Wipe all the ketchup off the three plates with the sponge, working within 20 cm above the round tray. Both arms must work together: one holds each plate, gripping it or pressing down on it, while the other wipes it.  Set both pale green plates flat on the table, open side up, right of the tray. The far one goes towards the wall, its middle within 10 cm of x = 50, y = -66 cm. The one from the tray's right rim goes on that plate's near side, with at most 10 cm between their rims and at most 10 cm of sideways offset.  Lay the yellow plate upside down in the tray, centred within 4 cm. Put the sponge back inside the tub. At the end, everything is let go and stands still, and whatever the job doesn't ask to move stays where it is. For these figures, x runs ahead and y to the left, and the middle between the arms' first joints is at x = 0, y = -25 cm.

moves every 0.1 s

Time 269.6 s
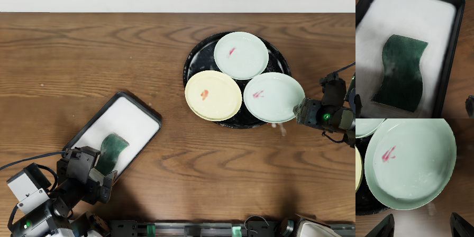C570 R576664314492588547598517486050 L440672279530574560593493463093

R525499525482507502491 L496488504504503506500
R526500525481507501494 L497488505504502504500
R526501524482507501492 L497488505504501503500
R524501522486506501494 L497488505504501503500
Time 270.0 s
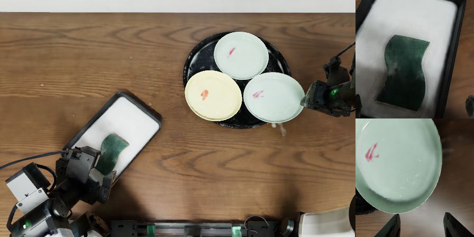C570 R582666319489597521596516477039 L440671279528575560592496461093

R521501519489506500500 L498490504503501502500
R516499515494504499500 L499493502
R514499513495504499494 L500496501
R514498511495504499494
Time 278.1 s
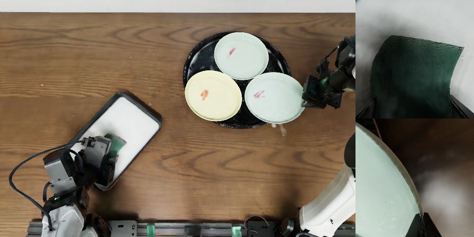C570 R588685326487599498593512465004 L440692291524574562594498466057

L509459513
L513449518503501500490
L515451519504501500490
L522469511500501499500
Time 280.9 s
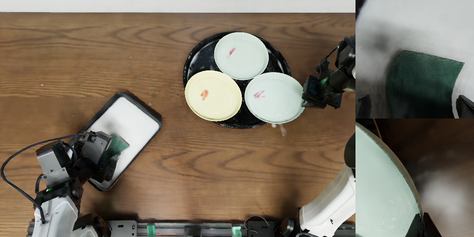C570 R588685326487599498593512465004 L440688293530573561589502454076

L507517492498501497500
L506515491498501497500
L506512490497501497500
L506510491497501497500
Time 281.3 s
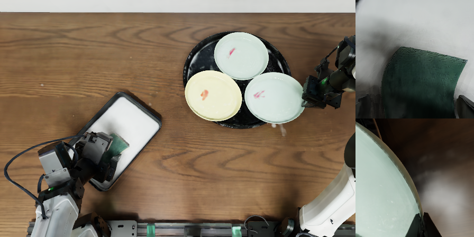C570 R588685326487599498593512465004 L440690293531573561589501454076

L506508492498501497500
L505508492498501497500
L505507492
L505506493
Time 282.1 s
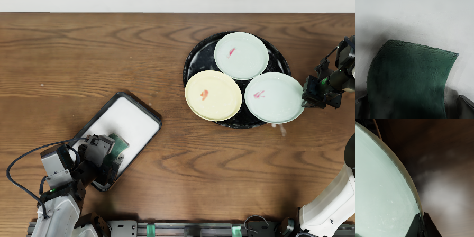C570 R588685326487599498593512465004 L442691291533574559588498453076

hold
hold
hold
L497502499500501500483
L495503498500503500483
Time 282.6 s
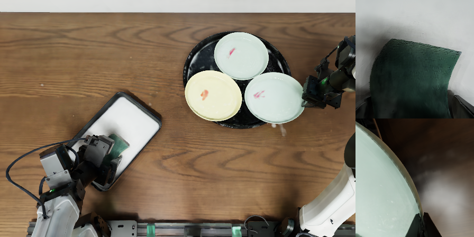C570 R588685326487599498593512465004 L441691291534573559588498452064

L497503498500504500477
L498501500501503501484
L498500501500502502488
L497501501499501501489
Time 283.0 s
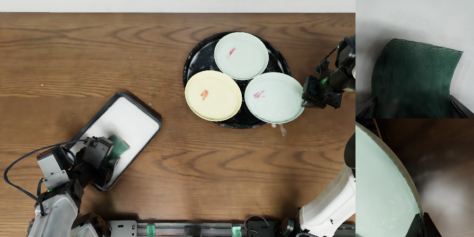C570 R588684326487599498593512465003 L441692291536572559586498450056

L497501501499500501489
L498494504
L499488506
L503470512
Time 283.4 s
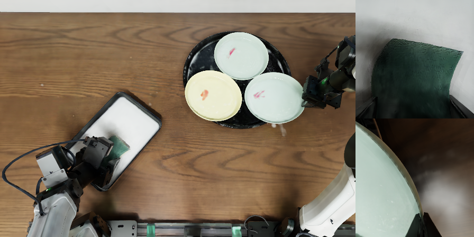C570 R588684326487599498593512465003 L442691290538574556586495449056

L508452518
L512446524504499502490
L514449525505498501490
L523466520502497499490
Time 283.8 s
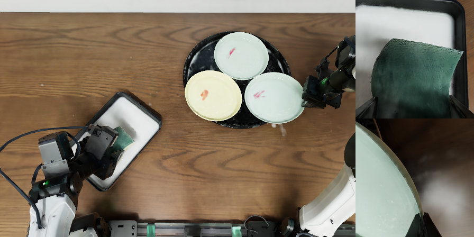C570 R588684326487599498593512465003 L448678294539574555583496445056

L530476520500497499490
L531482520500496498490
L531484522501495498490
L532487522501494498490
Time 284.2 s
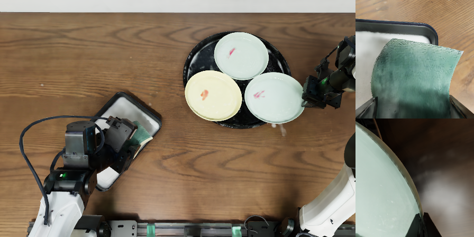C570 R588684326487599498593512465003 L461676297542574551581495441056

L535488523500494498490
L536488524500494498490
L536487525501494497490
L537487525502494497490
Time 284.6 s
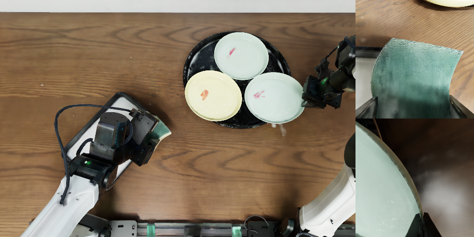C570 R588684326487599498593512465003 L474676301544575549579493440056

L538487524502495497490
L540487524502496497490
L541487525502496497490
L542486525503496496490
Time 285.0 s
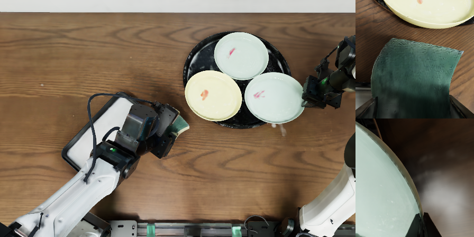C570 R588684326487599498593512465003 L485677305545576547578491439056

L543486524503496496490
L543486524503497496490
L544486524503497496490
L545486524503497496490
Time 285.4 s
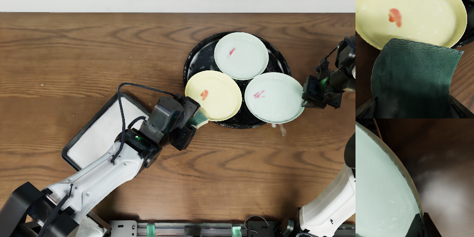C570 R588684326487599498593512465003 L500677310548576545577488437055

L546486523503498496490
L546486523503498496490
L547486523503498495490
L547486522503498495490
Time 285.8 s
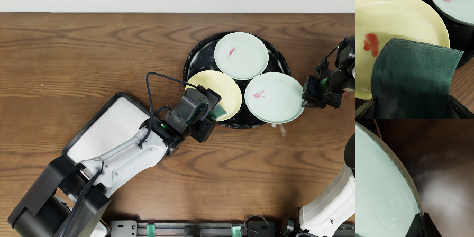C570 R588684326487599498593512465003 L514677315550575543575487436055

L548487521502499495490
L548487521502499495490
L547488520502499496490
L547490518501499496490
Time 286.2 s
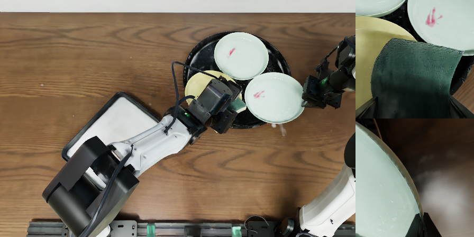C570 R588684326487599498593512465003 L527676320553574542574484434055

L548490518501499496490
L548490518501499496490
L548489517502499496490
L545490516502499496490
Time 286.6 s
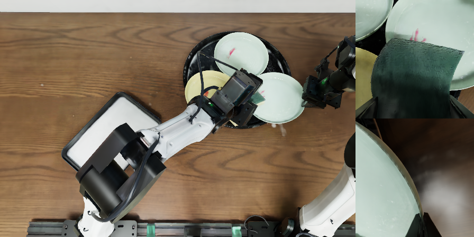C570 R588684326487599498593512465003 L543676325555573539572482433055

L540490514502499496490
L534491512502499497490
L524491509502498497490
L522490508502498497490
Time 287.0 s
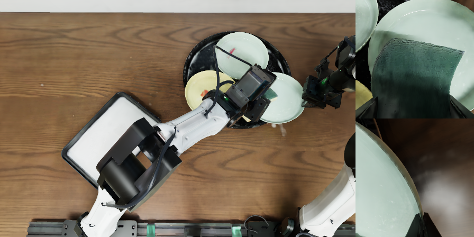C570 R588684326487599498593512465003 L551676328557573538571481432055

L521491507501498497490
L522491507502499497490
L520492506502499498490
L518492505
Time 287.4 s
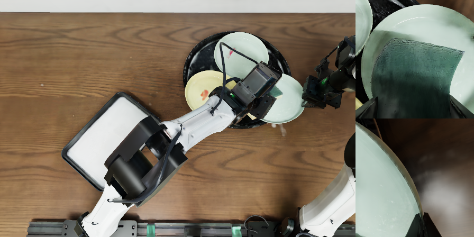C570 R588684326487599498593512465003 L555676330557573538570480432055

L518492505502499498490
L518491505502499497490
L518492504502499497490
L515492503501498497490
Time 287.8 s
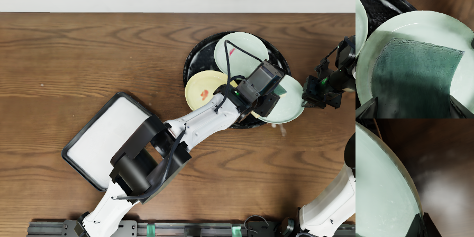C570 R588684326486599498593512465003 L557676331558572538570480431055

L512492502501498498490
L510492502501498498490
L510492502502498498490
L509492502502498498490
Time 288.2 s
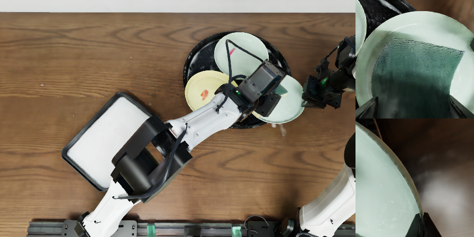C570 R588684326486599498593512465003 L558676331558573537570480432055

L509493502502498498490
L507494501
L504496502
L502498502
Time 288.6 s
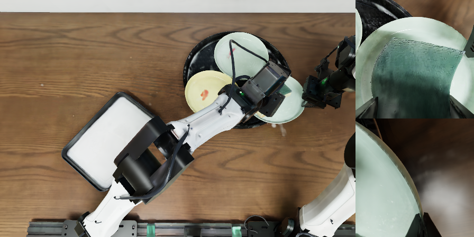C570 R588684326486599498593512465003 L560675331558572539570479432055

L500499502
hold
hold
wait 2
L510507507500501501490
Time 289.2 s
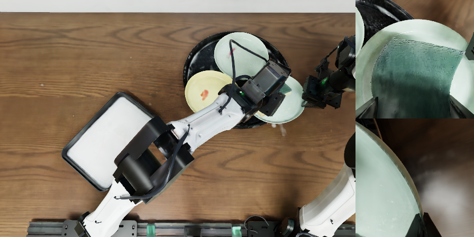C570 R588684326486599498593512465003 L560674331558571539571480432055

L519514514
L521523513499501503490
L517529508499501504490
L512529501499501503490
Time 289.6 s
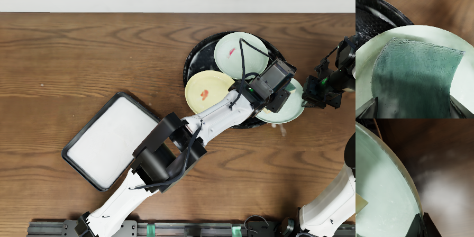C570 R588684326486599498593512465003 L567682336557572539571480432055

L509527497
L508524499498501502490
L507523502497501502490
L497528504497501501490
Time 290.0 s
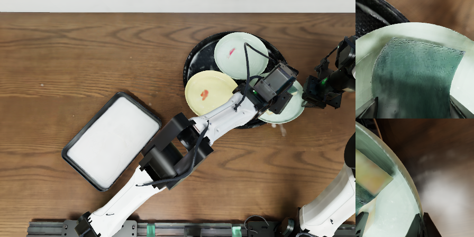C570 R588684326486599498593512465003 L570686337557572539571481432055

L485536504496501501490
L478536492497500503490
L473536478497501505490
L478535470495501508490
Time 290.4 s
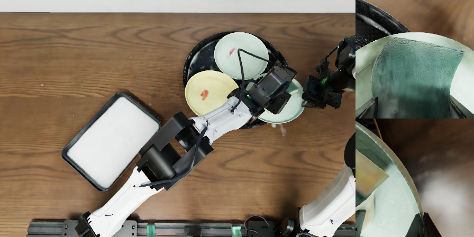C570 R588684326486599498593512465003 L570686338562565544569480431055

L485534467493500510490
L497532474491501511490
L505531477489503511490
L510529487488504509490
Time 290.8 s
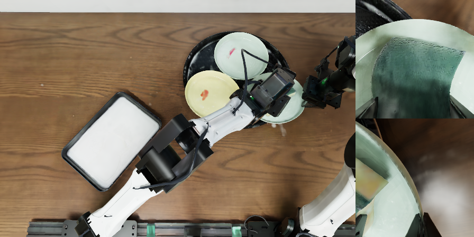C570 R588684326486599498593512465003 L569686336556571543572483433055

L512530499488505505490
L506530504490504502490
L496532506491504500490
L483534499493503500490
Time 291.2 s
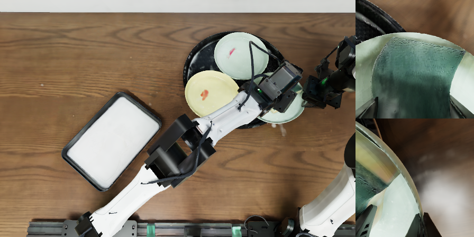C570 R588684326487599498593512465003 L574686338559571539570479432055

L473535496495502500490
L468536485497500502490
L465537476497499506490
L472537472495499509490
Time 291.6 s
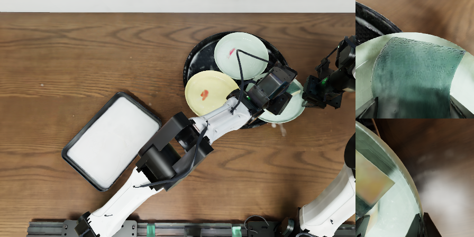C570 R588684326487599498593511464003 L571685337565563542568477430055

L482536469493499511490
L494534476491500511490
L503532480488501511490
L508530490487503509490
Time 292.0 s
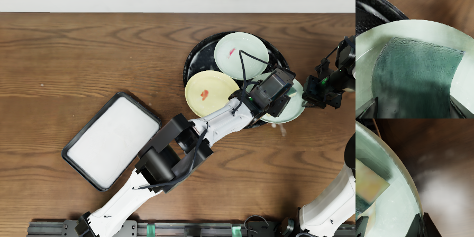C570 R588684326487599498593511465003 L570686336558569542572480433055

L510530500488504506490
L504531505490504503490
L495532507491504501490
L487529495493503500490
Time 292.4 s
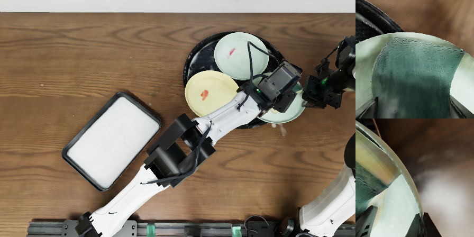C570 R588684326487599498593511465003 L574686338559571539570478433055

L481524488496502500490
L481515487497500504490
L483505488496500507490
L483491494497500508490
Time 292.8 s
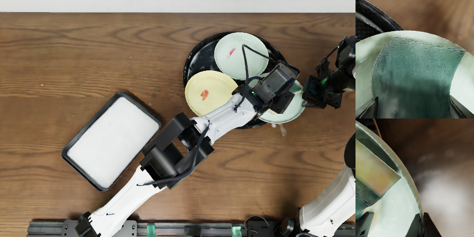C570 R588684326487599498593512465003 L572686337561569538569476432055

L482475501499500507490
L484462506502500505490
R500497501 L485451507504501501490
R501494501 L483443510505501498490
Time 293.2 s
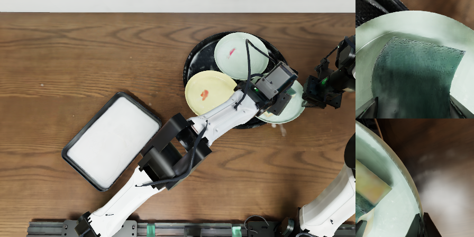C570 R588684326487599498593512466003 L568685334554576535571480433055

R502493503 L484440512505500497490
R503485505 L480436511505500496490
R503478508 L476436510505501496490
R503477512503502499497 L481446507504501496490
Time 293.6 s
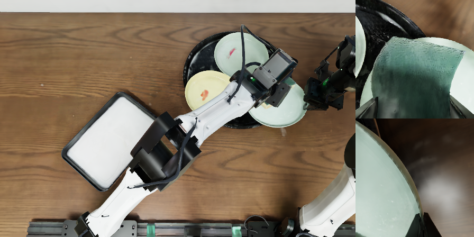C570 R588683323488599492594509468003 L564675337554576537572481433055

R502477518506503500497 L486460504503501497490
R501481517506503501497 L491476500502502498490
R500484516506504502497 L493484498
R499487515506504502497 L493485498
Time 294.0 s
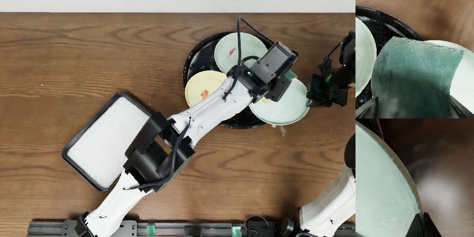C570 R589680324489599493595508468003 L562668339555573539572482433055

R498488514506504502497 L493485498
R497489514506504502497 L493486498
R497489514506504502497 L495488500
R498490511505504502497 L497494500
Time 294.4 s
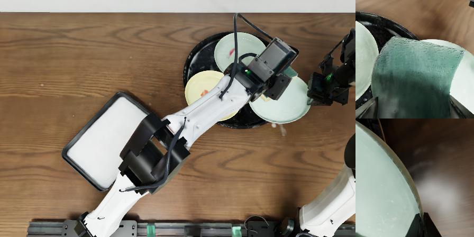C570 R589679326490599495594508468003 L561664339557572539571481432055

R497492508504503502497
R497495505502502502497 L499505499
R498496503 L500504499
R499497502
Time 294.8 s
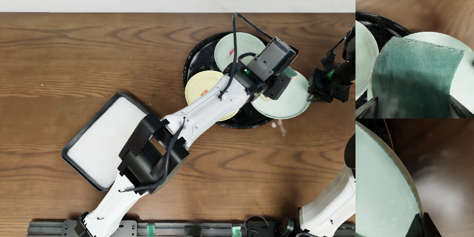C570 R589677328488599498594510466003 L561664338557572539570481431055

hold
hold
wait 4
R512498491501503501497 L496502496
R523496481502506501497 L493502492
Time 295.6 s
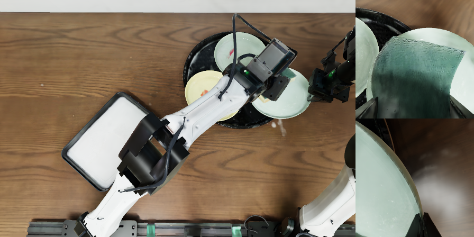C570 R590676327487599498593511464003 L559666337556574538571482432055

R531494473503508502497 L491498489
R533500467502508503497 L492489489
R530506467502507503497 L493484489502500496490
R527511466502506504497 L493485489502499496490
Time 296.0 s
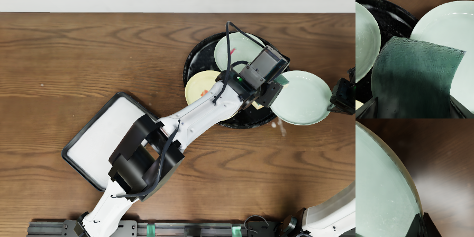C570 R600674319486599503588514454003 L556668334555574537571482432055

R526512465502506504497 L493489488502500497490
R527510466503506504497 L493492487
R526510466503505504497 L493493488
R526510466503505504497 L493492488
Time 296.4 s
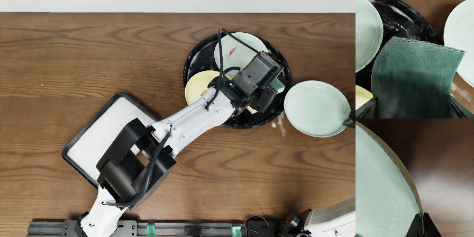C570 R611676309484598508582518446003 L552667331556574538571481432055

R525511466503505504497 L494491488
R525511467503505504497 L494491487
R524515468503505504497 L495491486
R522519470504505504497 L495492486
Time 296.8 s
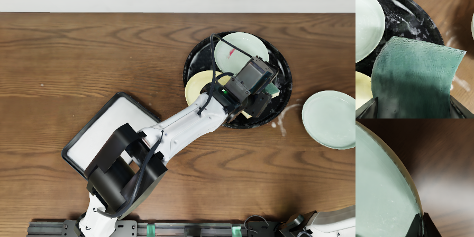C570 R622678299483598513576521438003 L548667327556574538571481432055

R518522472503504504497 L496493487501499497490
R509521479501502505497 L499493490
R505523483501501505497 L499494491
R502527486500501506497 L500494491
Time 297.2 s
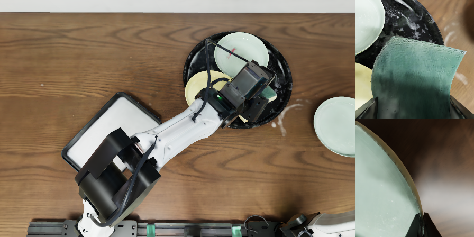C570 R630679292485597519572524434003 L545666324557573538571480432055

R501530484499501507497 L500494491
R499530485499501507497 L501493493
R497526488499500506498 L502493495
R495525491499500506497 L502493495
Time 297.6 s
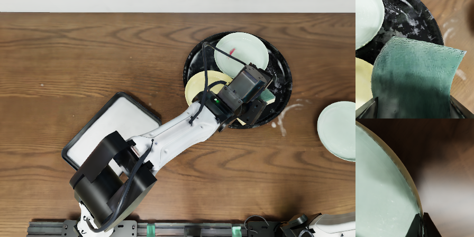C570 R632683289485597520570525433003 L544666322557573538571480432055

R493526492499499506497 L501493494
R493527491498500506497 L501494493
R492527491498500506497 L501493493
R493527491498500506497 L501494493
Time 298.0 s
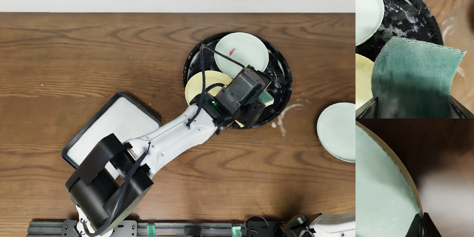C570 R633685289485597521569525432003 L543666320557573538571480432055

R492525491498500506498 L502494495
R491523491498499506498 L503494497
R491520492498499506498 L504494498
R491519493498499506497 L504494498
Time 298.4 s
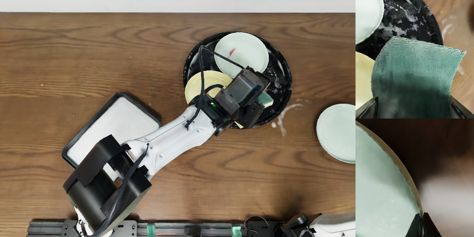C570 R633686289484597521569526432003 L542666320557573538571480432055

R491519493498499506497 L504494498
R492519493498499505497 L503495498
R493515494499499504497 L502497499
R496508497
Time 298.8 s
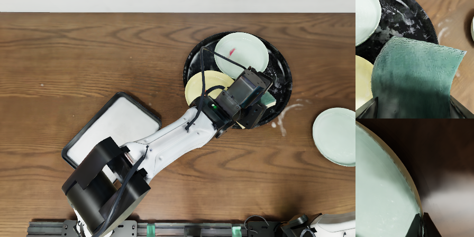C570 R631691287480596519568528432003 L543665319558572538570479432055

R498503499
hold
hold
hold
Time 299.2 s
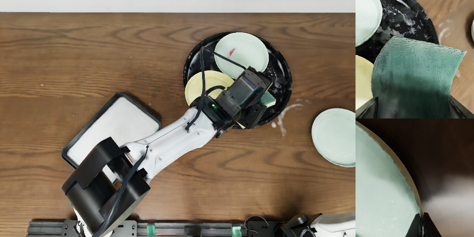C570 R631691287480596519568528433003 L543665319558572539571480432055

hold
hold
R500499500500500500528
R500498500500500500528
R503484499500500500517
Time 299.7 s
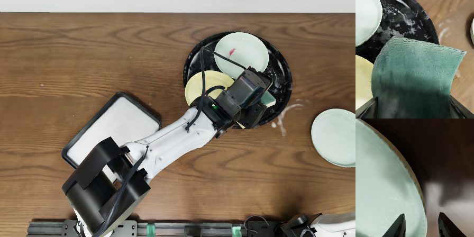C570 R630691287479596519568529433030 L543664319558572539571480432055

R506471498
R506461505
R508456513502499494500
R497459522503499494500
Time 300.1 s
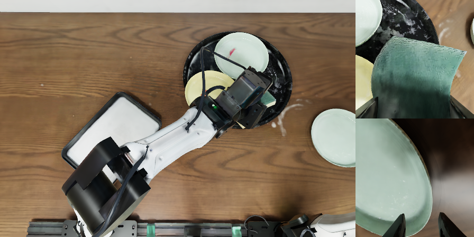C570 R629685286475595517567530432030 L543664319558572539571480432055

R490463529503499493500
R481471536503499494500
R476477538502500496500
R474482536502502497500
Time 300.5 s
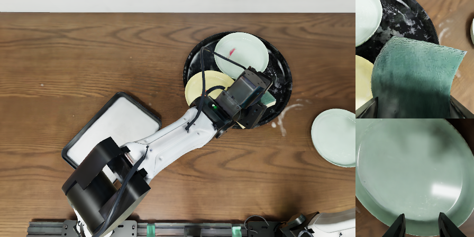C570 R623680294476595518570530435030 L543664319558572539571480432055

R473485535502502497500
R472486535502503497500
R470488533501503498500
R469488533501503498500
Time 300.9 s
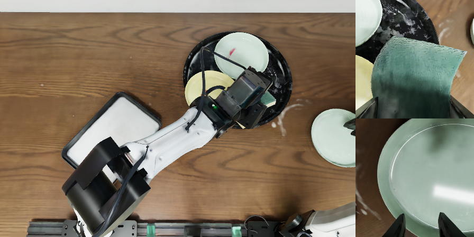C570 R613679307476595518571530436030 L543664319558572539571480432055

R468489532501503498500
R469488532501503498500
R469488532501503498500
R470488534502503498500
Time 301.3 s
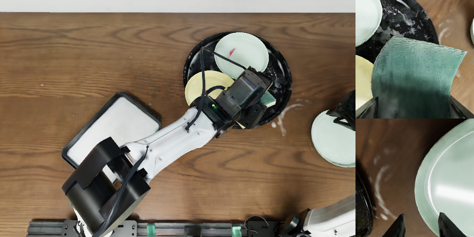C570 R602679316476595517572530437030 L543664319558572539571480432055

R472488535503503498500
R473488537503503498500
R473489540503503498500
R473491540502502498500
